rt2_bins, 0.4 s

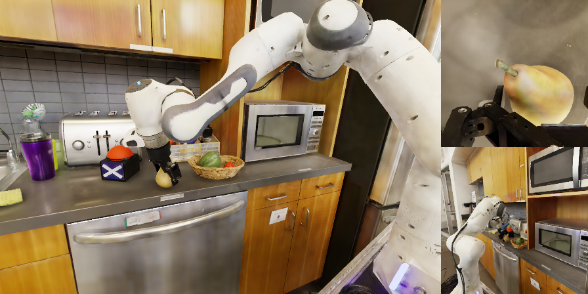R 614 328 182, 27 -31 -91, -96 -20 -21, 87. Camera -36 607 500, 76 -59 -28, -60 -80 4

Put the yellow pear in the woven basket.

0 129 128 128 127 129 129 0
